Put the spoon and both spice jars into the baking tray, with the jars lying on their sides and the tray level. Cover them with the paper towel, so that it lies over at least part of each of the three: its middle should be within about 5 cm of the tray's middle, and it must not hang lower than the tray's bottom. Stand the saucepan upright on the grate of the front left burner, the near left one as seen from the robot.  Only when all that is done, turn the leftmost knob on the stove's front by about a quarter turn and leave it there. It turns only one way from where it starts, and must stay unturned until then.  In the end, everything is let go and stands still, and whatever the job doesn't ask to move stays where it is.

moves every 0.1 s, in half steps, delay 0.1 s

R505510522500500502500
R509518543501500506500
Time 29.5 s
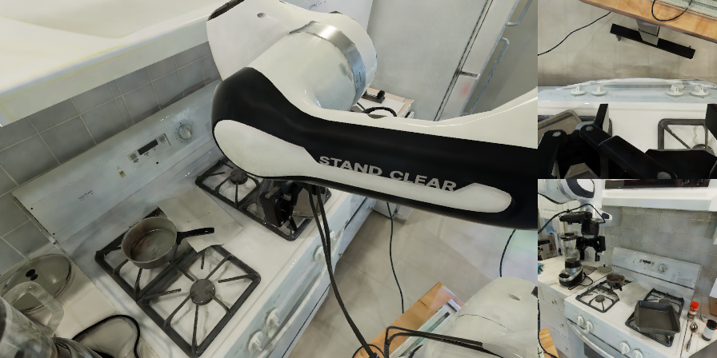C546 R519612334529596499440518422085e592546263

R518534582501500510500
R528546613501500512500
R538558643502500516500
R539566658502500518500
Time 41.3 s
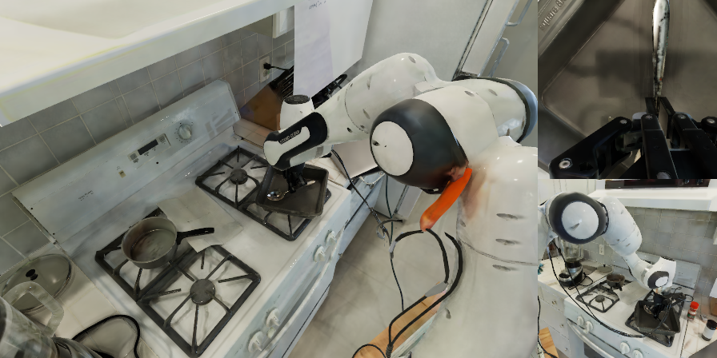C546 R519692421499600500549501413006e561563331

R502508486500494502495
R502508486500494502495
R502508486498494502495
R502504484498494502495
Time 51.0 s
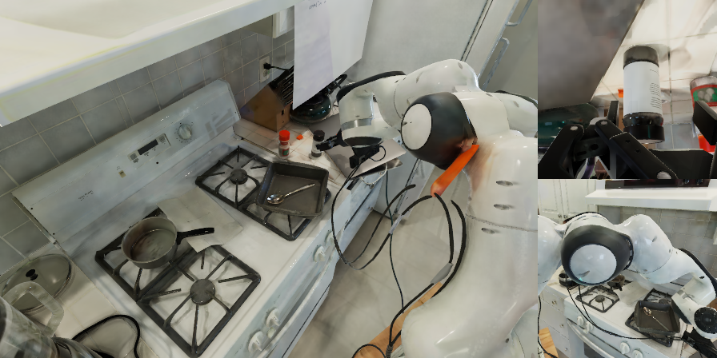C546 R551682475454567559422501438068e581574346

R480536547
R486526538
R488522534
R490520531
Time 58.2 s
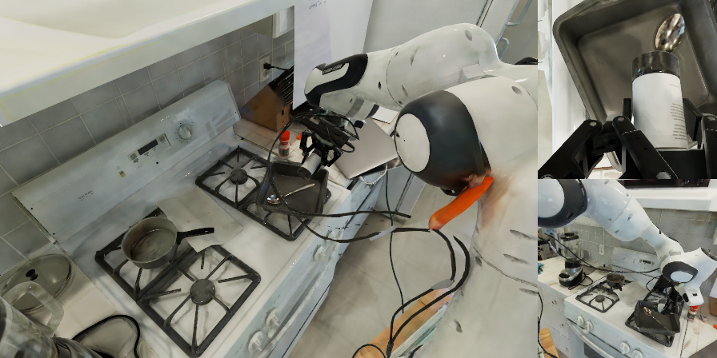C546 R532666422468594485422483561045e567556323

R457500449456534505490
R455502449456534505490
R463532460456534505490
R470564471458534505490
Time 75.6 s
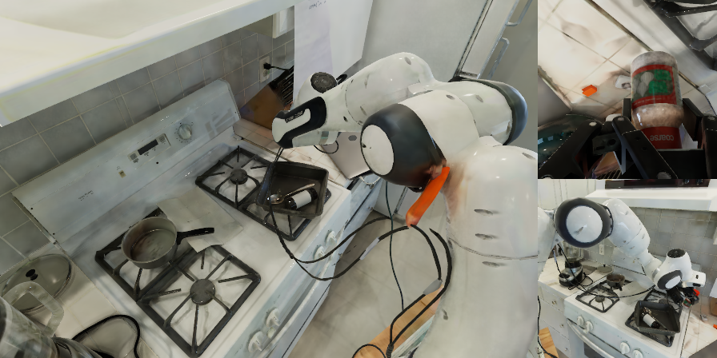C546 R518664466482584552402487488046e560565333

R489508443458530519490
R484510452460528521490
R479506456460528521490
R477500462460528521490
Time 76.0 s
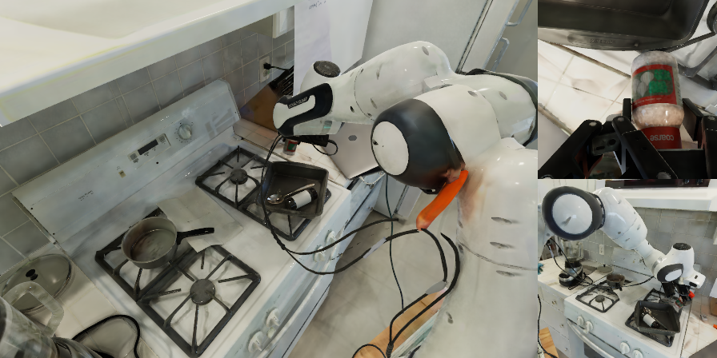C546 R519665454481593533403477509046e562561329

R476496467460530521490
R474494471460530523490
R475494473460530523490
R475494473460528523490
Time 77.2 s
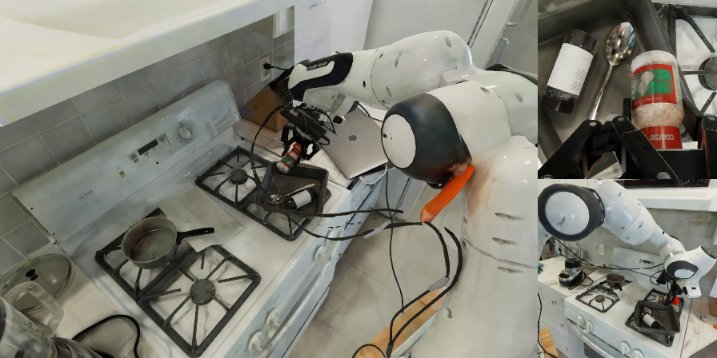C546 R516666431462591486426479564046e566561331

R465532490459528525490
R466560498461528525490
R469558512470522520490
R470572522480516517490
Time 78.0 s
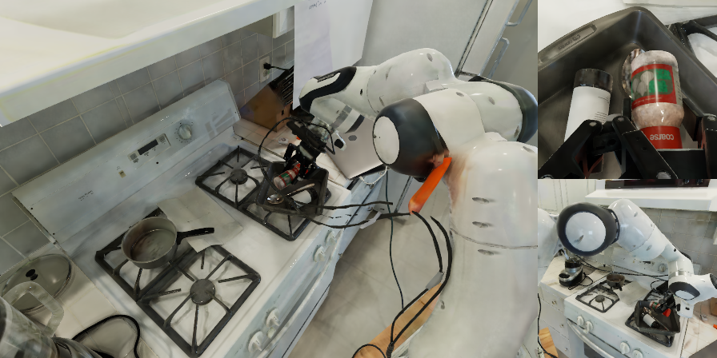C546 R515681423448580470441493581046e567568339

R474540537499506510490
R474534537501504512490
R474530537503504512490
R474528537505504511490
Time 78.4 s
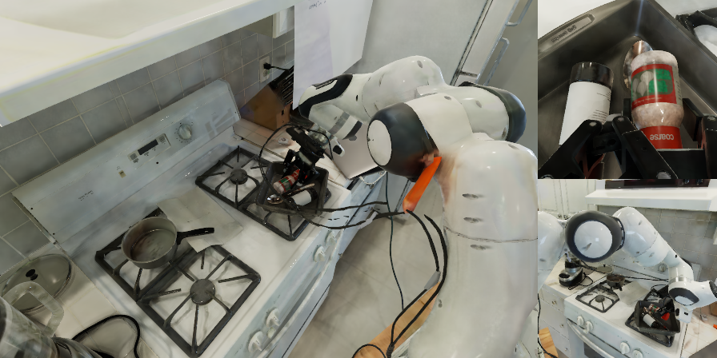C546 R515686423448579468442495582046e566572342

R474526537505504509490
R474526535505502509490
R476526535505502511490
R476524535505502511490
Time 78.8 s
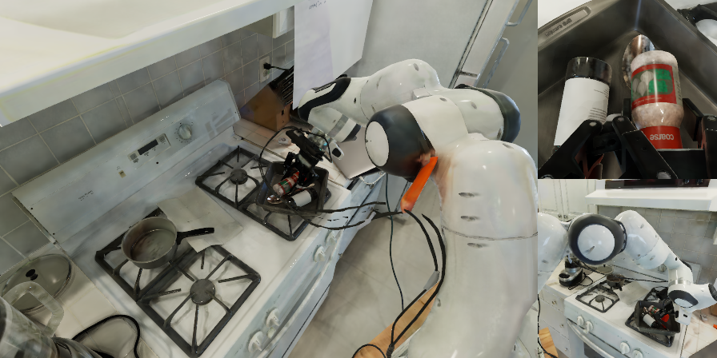C546 R515689423448579468443496582046e566573343

R476518535505502511490
R476514535505502511490
R476510535507502511490
R476508533507502511490
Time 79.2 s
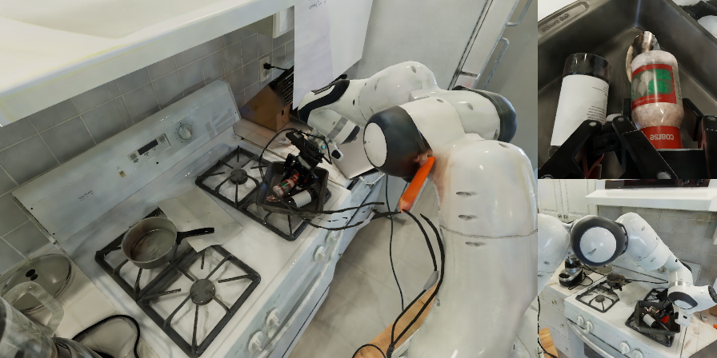C546 R515691423448579468443496582046e566574344

R478508533507502511514
R481508528505500507512
R488508520503500506512
R493506511500500502507
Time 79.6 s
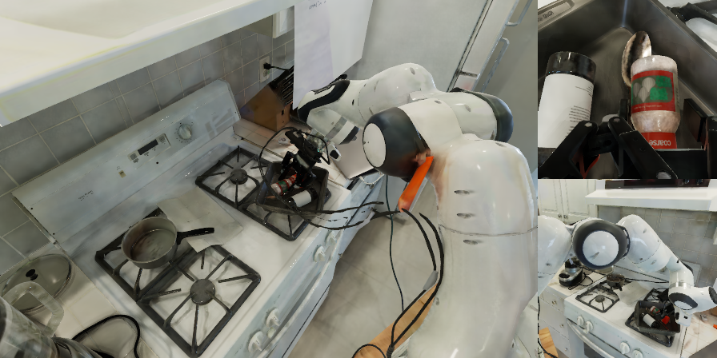C546 R512691427444578470444491582055e566576345

R498504502
hold
R502500496
R502498496
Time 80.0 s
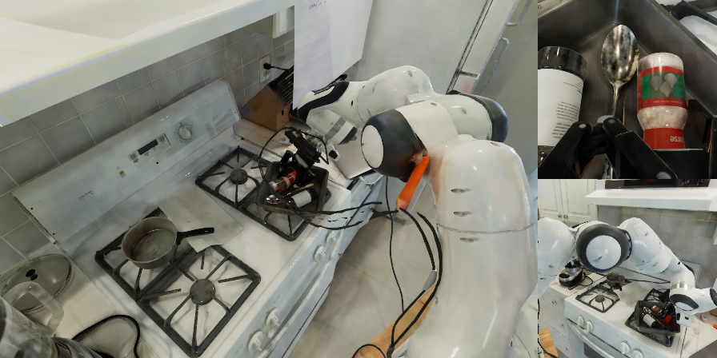C546 R511692428444577470444491582058e566577347

R502498496
R502498496
R502498496
R502498496
R502498496
R502498496
R502498496
R502498496
R502498496
R502498498
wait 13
R506480499
R510460503
R515432506
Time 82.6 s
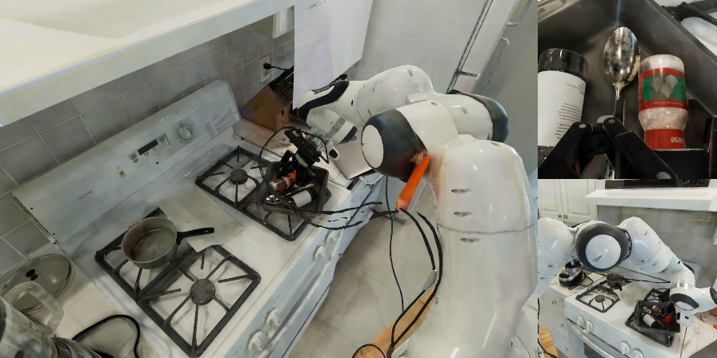C546 R512691428444577470444491582058e566576346

R517414508
R517398510506492501500
R519388510508486503500
R511380507516468502500
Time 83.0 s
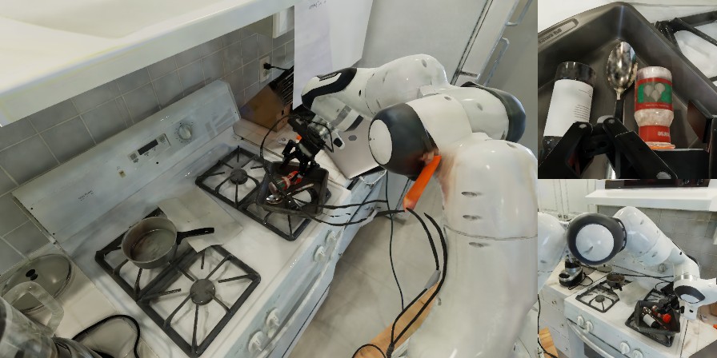C546 R515676428445578469441490580058e568571342

R502378504525452503500
R458412483533436504500
R415450464537428506500
R374492443539422507495
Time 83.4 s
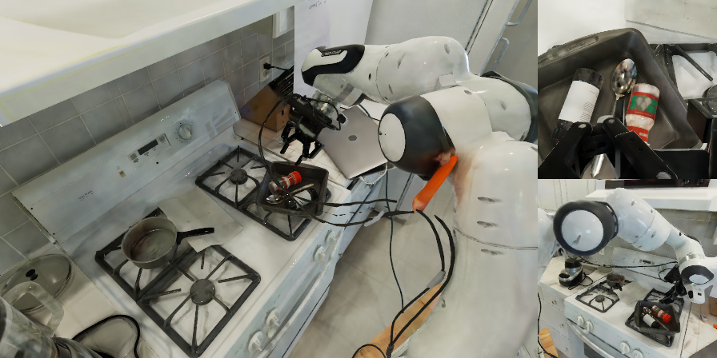C546 R514661427452581467426483565058e568567338

R353516431541420507495
R346528430543420507494
R350530430543420507500
R354528429543420507495
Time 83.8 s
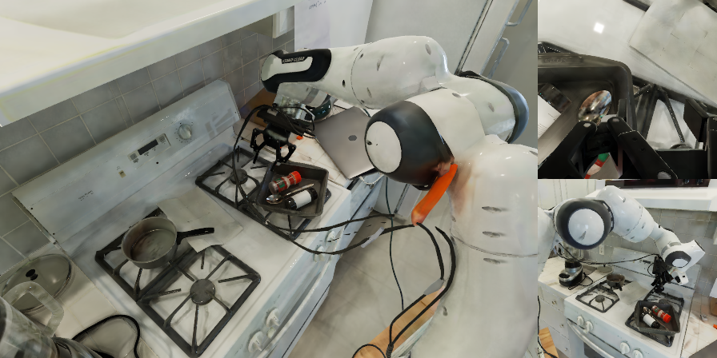C546 R492661416465587465407473527052e560566334

R359524431543422509500
R359522433541422509495
R359524433541422509500
R355524433541420509495
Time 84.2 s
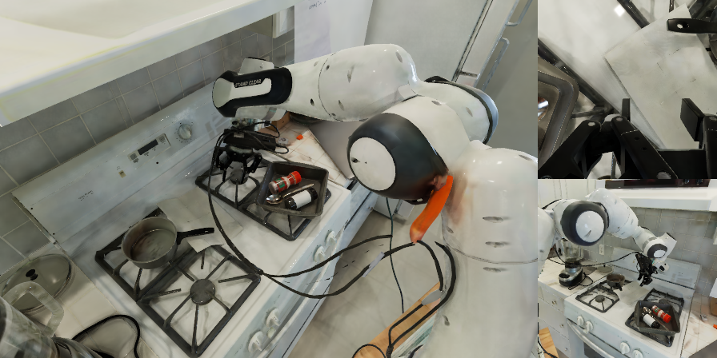C546 R469663403477593472406472483047e552566329

R351528436539420509500
R350530440539420509494
R346530444537422510500
R358528457533430510500
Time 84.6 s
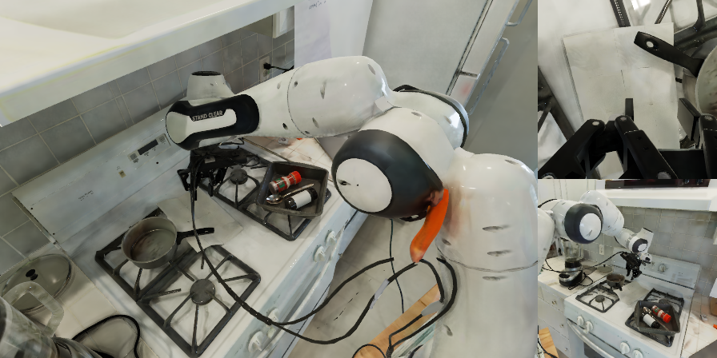C546 R449666390485597483420478443041e544567324

R369526466529436509500
R393522481521450509500
R412518493517458508500
R438514508511472509500
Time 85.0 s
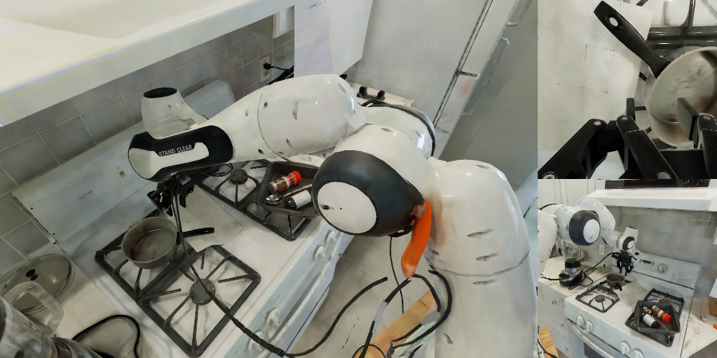C546 R431668380488599494442488419040e536570321

R458510515505482509500
R468508518503488508500
R474508517501492508500
R476508515501492508500
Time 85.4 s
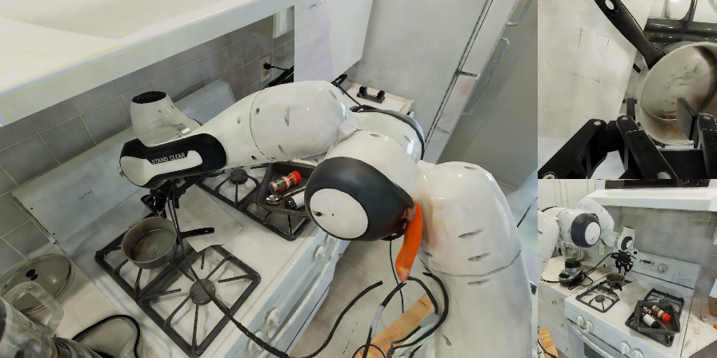C546 R429668380488599496446490416040e534572322

R475508513501492508500
R479508511499494506500
R485506506
R490504503
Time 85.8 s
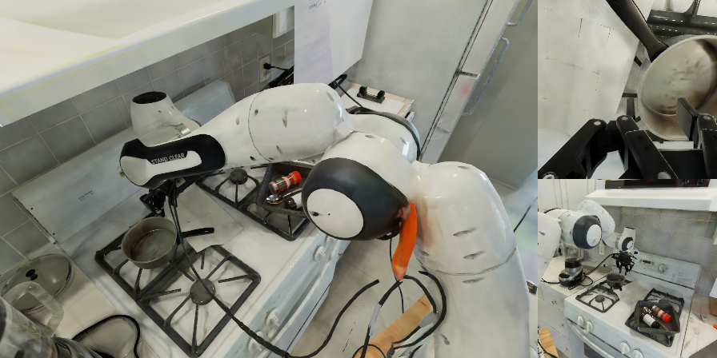C546 R427669382486599496449489415040e534573322

R494500499
R498498496
R500496496
R502496496
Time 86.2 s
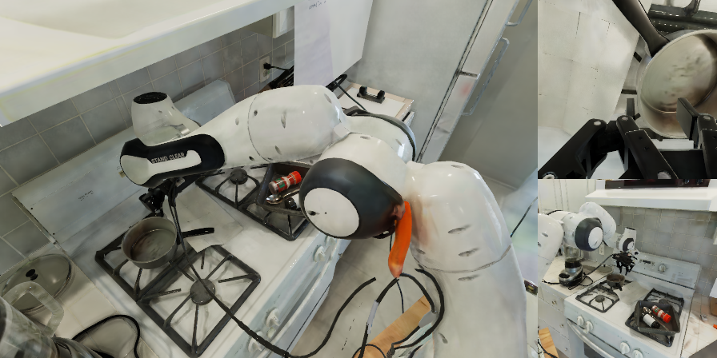C546 R425670382485599495450488414040e533575324

R504498498
R504498498
R504498498
R504500498
R504500498
R504500498
R504500498
R504500498
R504500498
R504500498
R504500498
R504500498
R494522501
R482546504502502500500
R477568507
R473578509
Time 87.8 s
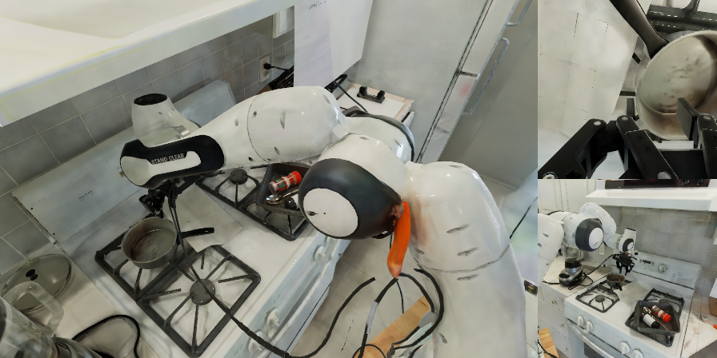C546 R425672382485599494449488415040e533576324

R469576512
R470564516
R472548518
R474538517506500503500
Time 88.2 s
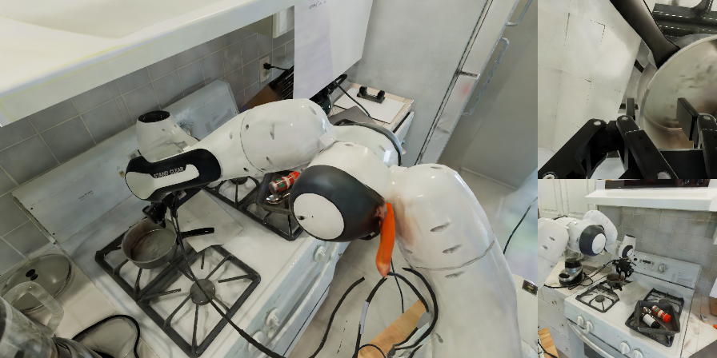C546 R424683382486599493449487415040e530580326

R476530517506500503500
R480526515506500501500
R482526514506500501500
R482526514506500501500
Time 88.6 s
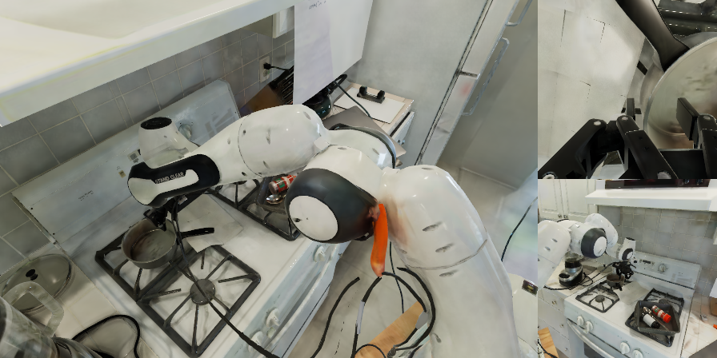C546 R424687382485599493449486415040e529582327

R482526514506500501500
R482524514506500501500
R482518514506500501500
R482512514506498501500
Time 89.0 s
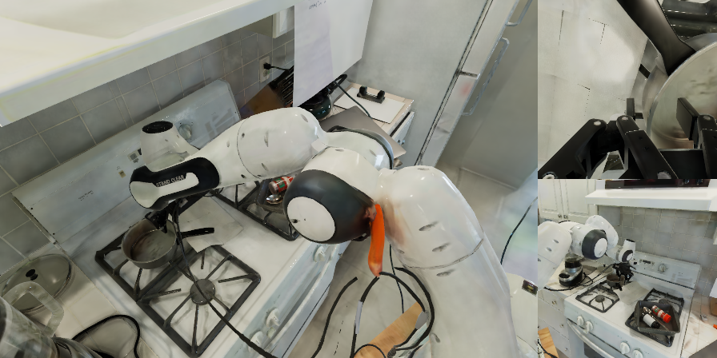C546 R423689382485599493449486415040e529584327

R482508514506498501500
R482506514506498501500
R485506512506498501500
R489506509
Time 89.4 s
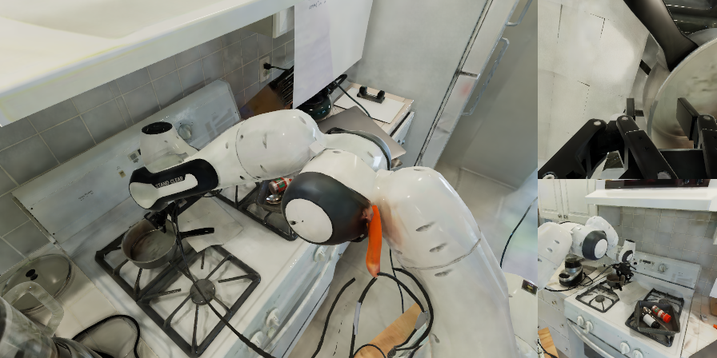C546 R422690383484599494449487415040e528585327

R495506507504500500460
R500502504502500500460
R502500504500500500462
R504498502500502500472
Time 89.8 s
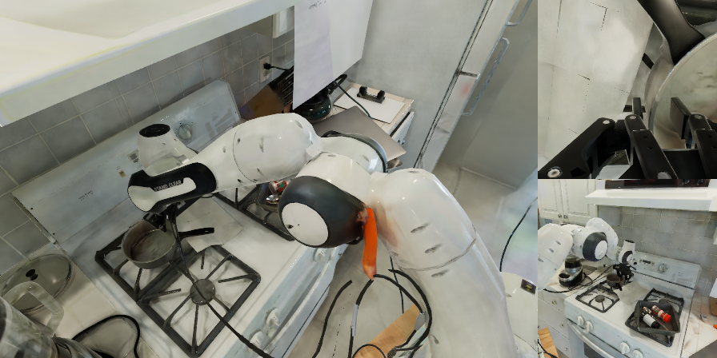C546 R421691384484599496450488414024e527586327

R502498500500502500481
R502498498500502500489
R502498496
R502498496
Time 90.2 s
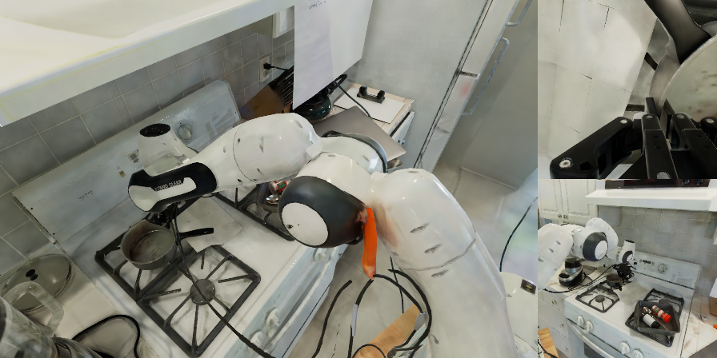C546 R421691384484599496449488414004e527586327

R502498496
R502498496
R502498496
R502498496
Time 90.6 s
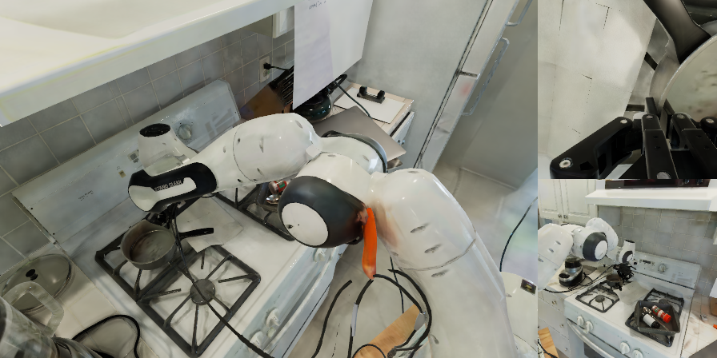C546 R421691384484599496449488415004e527586327

R502498496
R502498496
R503498496
R503498496
R504498498
R504498498
R504498498
R504498498
R504498498
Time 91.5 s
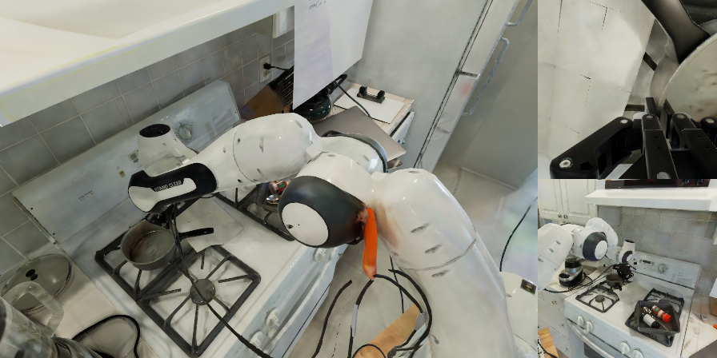C546 R421691384484599496449488415004e527586327

hold
hold
R502472502
R502446502
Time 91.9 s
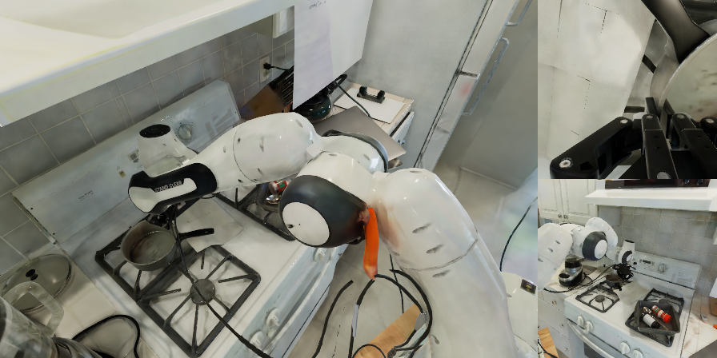C546 R421691383484599496449489415004e527585327

R522434485
R546428468
R559440458
R574458447
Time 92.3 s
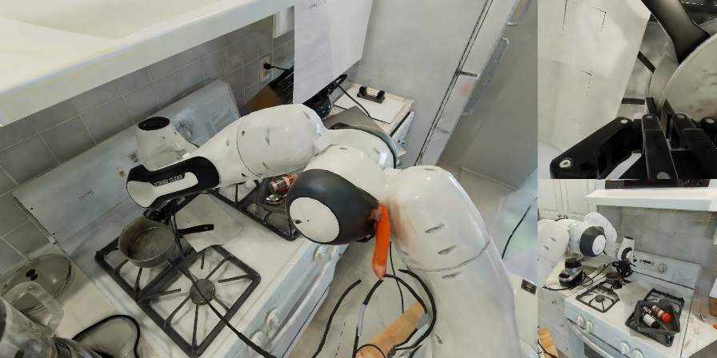C546 R423684382483599497449489415004e530580325

R582474442
R583488439
R585492437
R585490435
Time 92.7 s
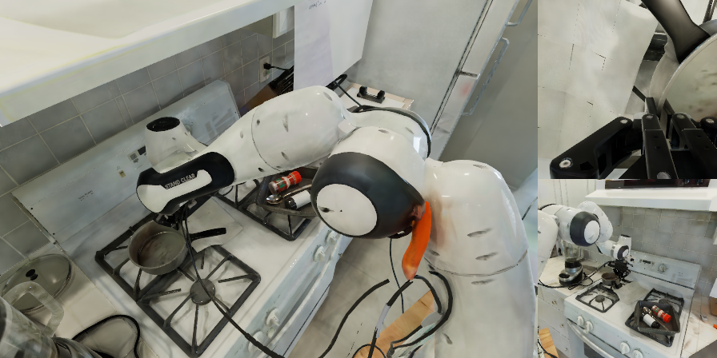C546 R434681375486599497450490414004e537569320

R581488436
R581484438
R579482438
R578482442
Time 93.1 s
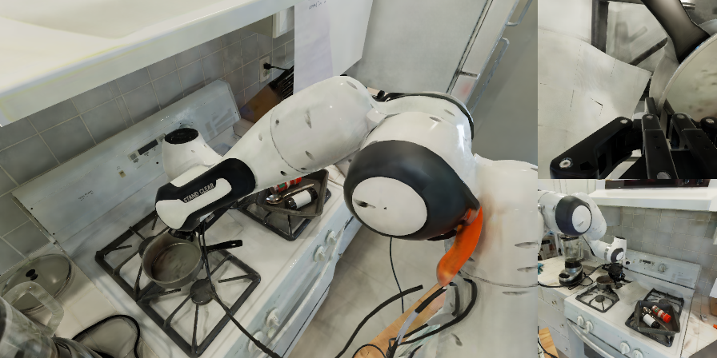C546 R446682366486599497448490415004e544561315

R568494447
R557502457499498506496
R542510467499498506496
R531510476497498506496
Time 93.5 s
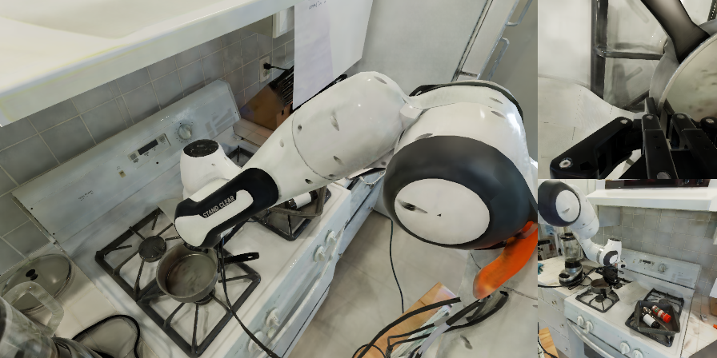C546 R457683357487599497448491415004e551555309

R516504486497498506496
R503502496497498506496
R492502503499498506496
R485504506499498506496
